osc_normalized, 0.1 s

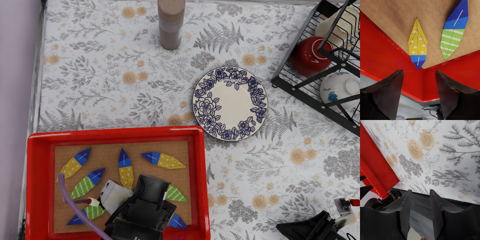R 112 -94 55, 44 54 -72, -45 -56 -70, 29. L 141 227 84, -2 0 -100, 88 -48 -1, 49. Camera 294 213 723, 13 -5 -99, 2 -100 5

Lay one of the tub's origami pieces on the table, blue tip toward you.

[0.000, 0.000, 0.000, 0.000, 0.000, 0.000, 0.38, 0.002, -0.002, 0.001, 0.000, 0.000, 0.000, -0.08]
